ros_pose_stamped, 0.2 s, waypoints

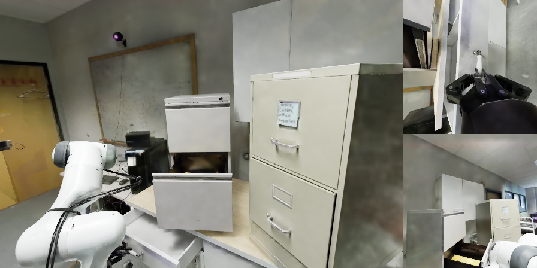R 307 270 -82, 78 -40 -48, -53 0 -85, 12. Camera -185 -549 738, 81 53 -24, 54 -84 -5
pose: {position: {x: 0.3069, y: 0.2695, z: -0.0822}, orientation: {x: -0.536, y: 0.674, z: -0.464, w: 0.207}}
gripper: {position: 0.0121}

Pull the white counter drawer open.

pose: {position: {x: 0.2317, y: 0.2720, z: -0.0820}, orientation: {x: -0.544, y: 0.679, z: -0.451, w: 0.198}}
gripper: {position: 0.0001}
